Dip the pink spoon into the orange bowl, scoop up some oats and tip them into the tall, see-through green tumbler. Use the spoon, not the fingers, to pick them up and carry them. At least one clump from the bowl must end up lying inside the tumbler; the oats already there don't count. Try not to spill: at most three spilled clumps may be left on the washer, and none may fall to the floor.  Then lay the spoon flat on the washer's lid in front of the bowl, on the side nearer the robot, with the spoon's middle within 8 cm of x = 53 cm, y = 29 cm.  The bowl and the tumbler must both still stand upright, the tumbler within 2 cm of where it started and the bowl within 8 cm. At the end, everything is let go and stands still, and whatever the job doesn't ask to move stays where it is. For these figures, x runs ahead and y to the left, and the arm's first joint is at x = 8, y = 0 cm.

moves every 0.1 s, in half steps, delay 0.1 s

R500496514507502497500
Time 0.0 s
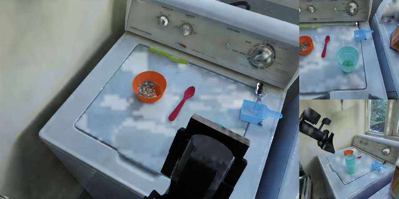C557 R527632293538565565586500449074

R500492526513504491500
R494504551519506488493
R483522568522506488493
R490524553516506493500
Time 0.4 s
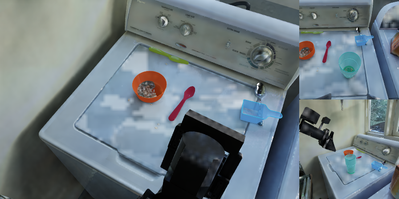C557 R526632298541559569586499450066

R494530555516508493495
R495530561517510492492
R486548571515510491500
R486540555510506495500
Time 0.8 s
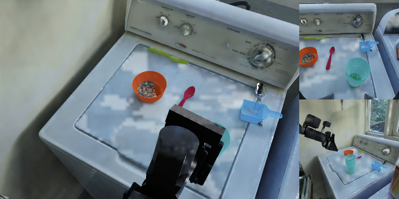C557 R522636307543552573586500449060

R490540557513508494492
R490542560517508492494
R487550562517508492500
R481560568517506492496
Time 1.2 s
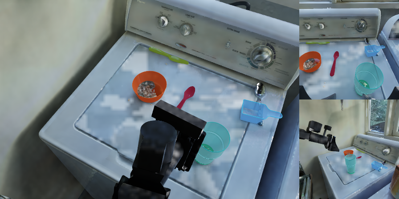C557 R518642315546545577586500449052

R487560570518508490492
R493546557517510492500
R496546559520510491496
R500548559522510488494
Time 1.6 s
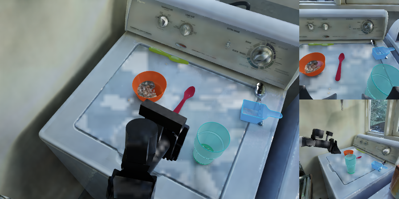C557 R515651325547538579586499449044

R502542546518508490500
R500552545516508489500
R502552549519508488500
R499560554521508485500
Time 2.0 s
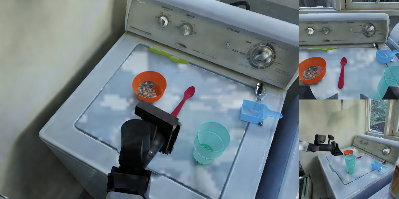C557 R514658333551529581585500447042

R496572552521508485500
R497570546519508486500
R503554540517506487500
R505534529515506491500
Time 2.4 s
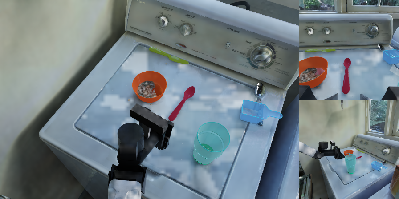C557 R513671342554520582583499445042

R509524523511506493500
R510522518509504494500
R510526518505504496500
R509524515
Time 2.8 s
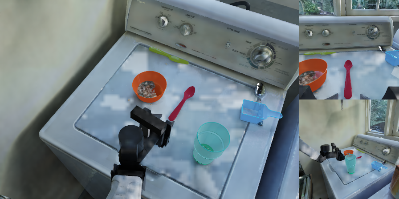C557 R514675346556514582583500444042

R510518514
R510516511
R511520509497500498500
R508528503494500498500
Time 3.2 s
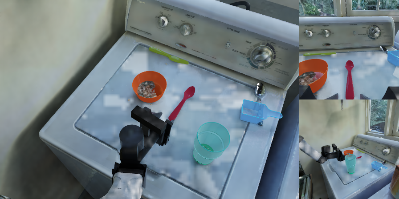C557 R514676348556512582583501444042

R504532498491500499500
R502528497491500499500
R502526497493500500500
R502526497493500500500
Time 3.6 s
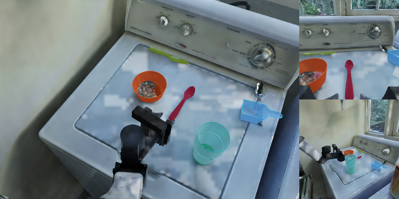C557 R514677348556512582582501443042

R502526497493500500500
R502526497493500500500
R501526498493500500500
R501524498493500500500
R502516497
R501508498
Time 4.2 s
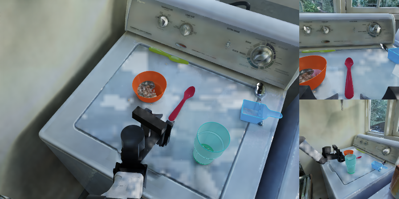C557 R514679348556514582582500443042

R501504498
R501504498
R501504498
hold
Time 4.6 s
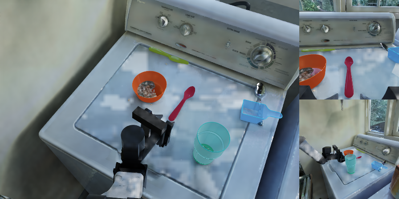C557 R515680348556515581582499443042

hold
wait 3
R504504509501498498500
R507508516501496498500
R513516527
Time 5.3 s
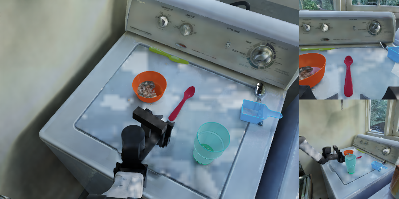C557 R515681348556516581582498443042

R517516532
R516510534507496500500
R510500525507496500500
R503496521510496499500
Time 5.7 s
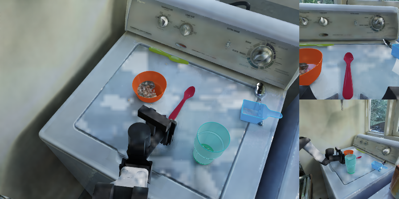C557 R518686352555518581583497444042

R503494518510498499500
R503498518508498498500
R507502516506498499500
R504504512
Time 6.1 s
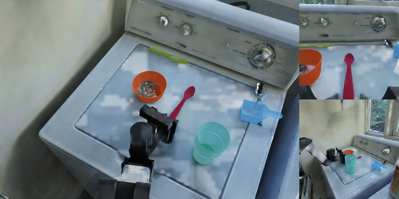C557 R519687354555516582583498445042

R505508508
R502514504503502499500
R503514502
R502514501
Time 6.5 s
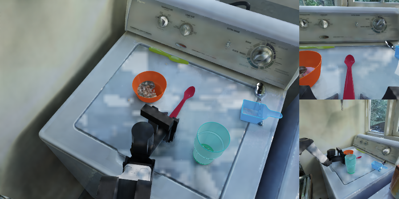C557 R519687355554514583584499445042

R501514498
R501514498
R501514498
R501514498
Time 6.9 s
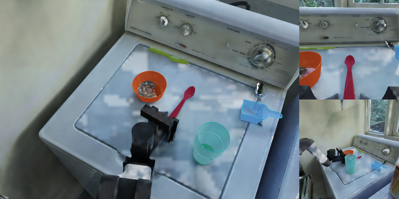C557 R519687355554513583584499445042

R501514498
R499514497
R499514497
R500514496
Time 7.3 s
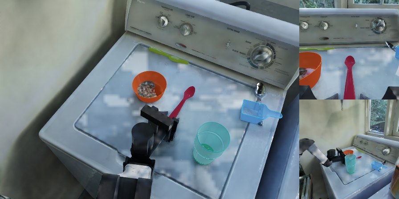C557 R519687356555512583584500445042

R500514496
R500512496
R500512496494500501500
R500512496
R500512496494500501460
R500512496494500501460
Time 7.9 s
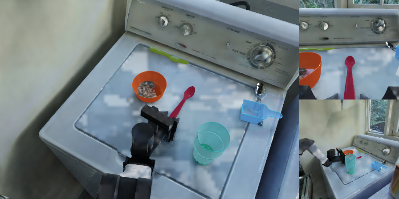C557 R519687356554512583584500445034

R500512496494500501473
R502512494494502501480
R502512494494502501480
R502512494494502501480
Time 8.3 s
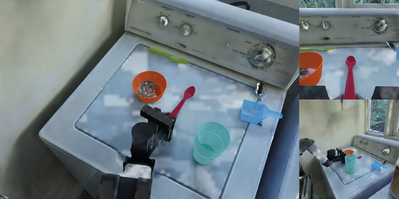C557 R519687356554512583584500446021

R502488494497502501490
R503464495500502500490
R502440497
R502416497
R502404504510500499490
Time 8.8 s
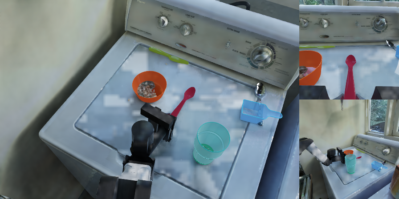C557 R519687355554517582584498445021

R501392510518500497490
R500402514524500496490
R498410518525498497490
R499416521525498497490
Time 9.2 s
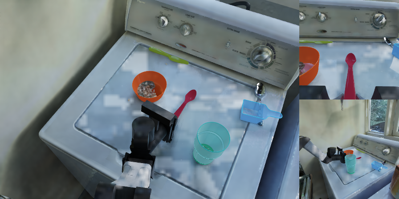C557 R520686353555523580583494445021

R497422519525498497490
R497426519525498497490
R497430519525498497490
R497432519524498496490
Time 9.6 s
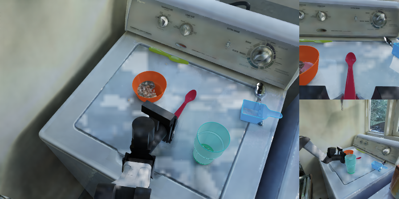C557 R520687352555524580583494445021

R497432519524498496490
R497432519524498496490
R497430519525498497490
R497430519524498496490
R497432519524498496490
R498432518524498496490
R498434518523498498490
R498438518523498498490
R498452515518498497490
R497474512513498499490
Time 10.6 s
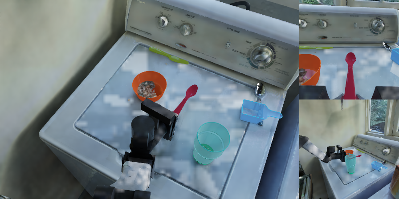C557 R520681354555518581583496444021

R498492506
hold
R497508501
R497508501
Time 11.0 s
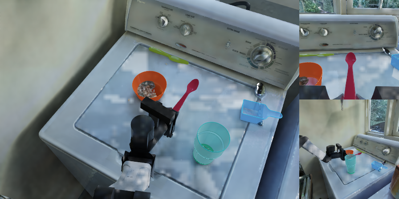C557 R520678355555514582583499444021

R497510501
R500508500
R500508500
R500508500
R498508499
R498508499
R497508498492496502490
R494508498487492501490
R489496498478486501490
R486482496474480500490
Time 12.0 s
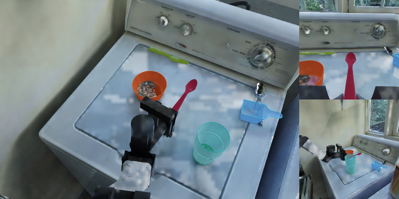C557 R519679355553517583584497446021

R484456492469474500490
R482440487467470500490
R480440480464468501490
R475452472460466500490
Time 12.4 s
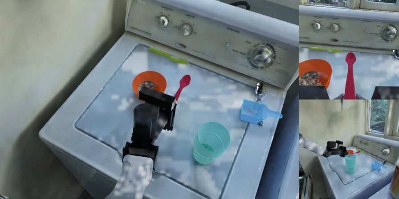C557 R517670356542526587590492458021

R470470465454464502490
R467480458451464502490
R465484450448462503490
R463482443450462504490
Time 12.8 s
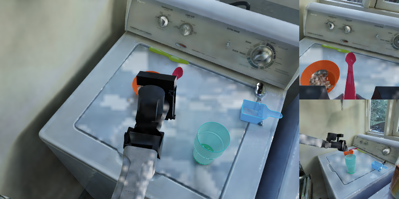C557 R513660356528539588596487475021

R460482437450460504490
R458480431452460505490
R459484429453460503490
R460486428455462504490
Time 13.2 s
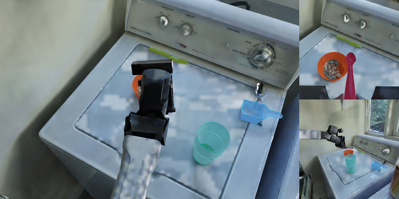C557 R508652351511554583599485496021

R466500441456468503490
R469516455454472502490
R479540473457482501490
R482558479461488502490
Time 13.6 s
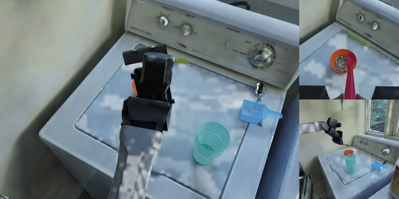C557 R504642347500563578598485513021

R488558481465494499490
R491546487474494500490
R494530498483496501490
R498522496488498500490
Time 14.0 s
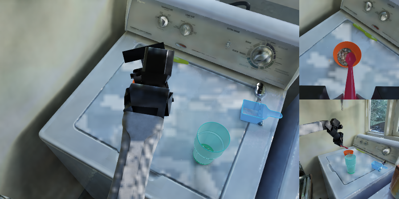C557 R504647347497572569598487518021

R499520494490500501490
R498522492490500501490
R499522494490500501490
R499522494491500499490
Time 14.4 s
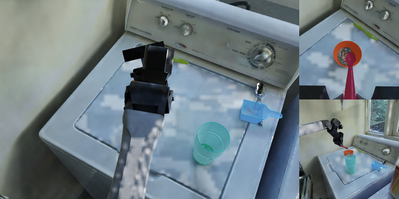C557 R504647347497573569597487518021

R498522496493500500490
R499520494493500500490
R498518496493500500490
R499516497
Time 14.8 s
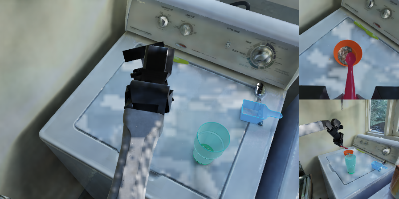C557 R504648347497574567597487519021

R499510497
hold
R500492500
R502490501
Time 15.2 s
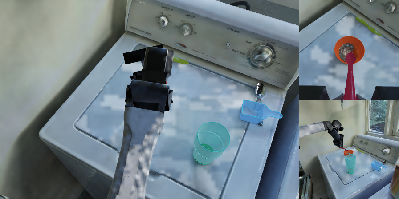C557 R503650346496576565597489519021

R502490501
R502490501
R502490501
R502490501
R500492500
R500494500
R500496500
R500496500
R501502503
R500510504497498501490
R500524512494496501490
R498536518490494501490
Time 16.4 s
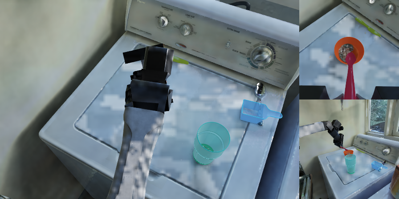C557 R503649347496576565597488519021

R498556522486494500490
R496570521480494502490
R494574517479492503490
R494568517481492504490
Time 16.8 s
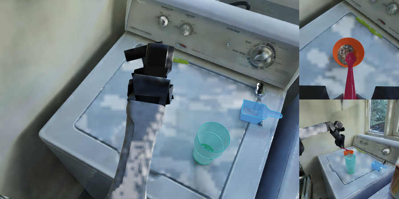C557 R504654351496578563597488522021

R496560514483494504490
R494554513486496503490
R492552509487498501490
R493550507487498501490
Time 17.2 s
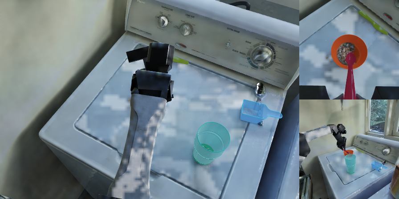C557 R504660354494581558596489524021

R493544507490498501490
R496538507492500502490
R494532517499502502490
R490528534503502502490
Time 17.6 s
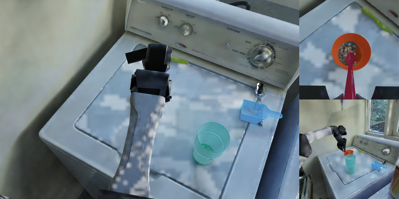C557 R503663355494582557596490525021

R482532550510502504490
R477538563511502505490
R473520558516504508490
R472500556522506514490
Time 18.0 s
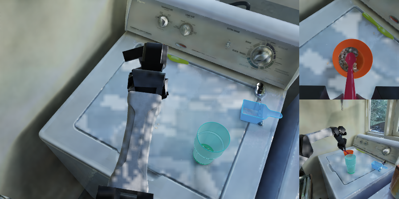C557 R501665360493580560596489526021

R482490540524508518490
R493492526523510519490
R497484512526508519490
R497466512534506517490
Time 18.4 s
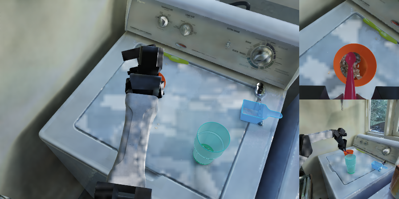C557 R498668364491576565597492522021

R500462512537506516490
R503458514541506517490
R504456512543504515490
R505456508544502513490
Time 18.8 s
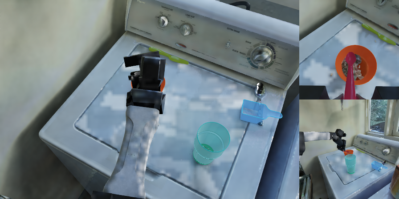C557 R497667362489567573598496519021

R505450503545500512490
R506444499543500511490
R508442495544500509490
R507442493542498508490
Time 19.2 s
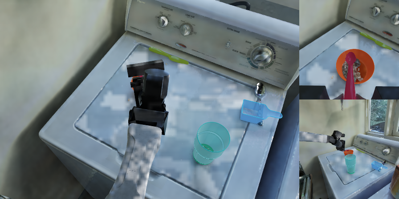C557 R498665360487555583598497518021

R507454493535498508490
R506464494526500507490
R502480497517500506490
R499496497508500505490
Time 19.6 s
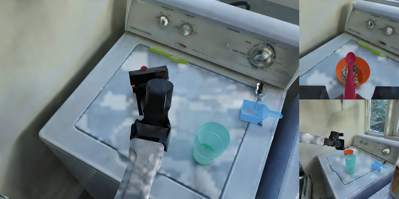C557 R499661358486543589598496517021

R498506496
R498512496500500504490
R499518494
R496522495495498504490
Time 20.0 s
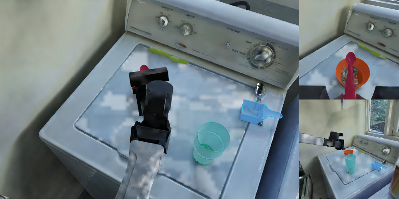C557 R499660358486541590598496517021

R496522495495498504490
R497522493495500504490
R497522493495500504490
R499522494495500504490
R499522494495500504490
R499522494495500504490
R496522495495500504490
R498520496
R498514499
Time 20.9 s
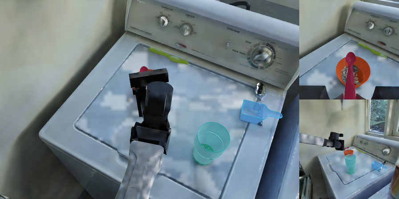C557 R499662358486542590599497517021

R500508500
R500506500
R500506500
R502504501
